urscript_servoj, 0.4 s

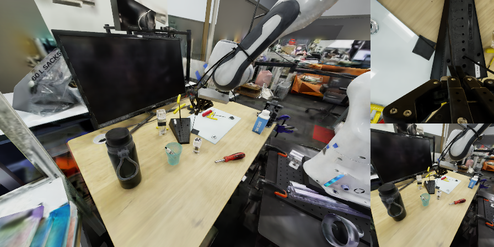R joints 26 14 -21 -135 15 166 43, 583 27 154, 28 1 -96, 77 60 23, 4. Camera 311 580 488, 43 -71 -55, -83 -55 5
servoj([0.4480, 0.2525, -0.3711, -2.3550, 0.2670, 2.8896, 0.7550])
rq_move(243)

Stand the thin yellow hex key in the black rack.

servoj([1.0208, 0.3762, -0.8996, -2.3913, -0.2986, 3.0798, 1.2413])
rq_move(255)
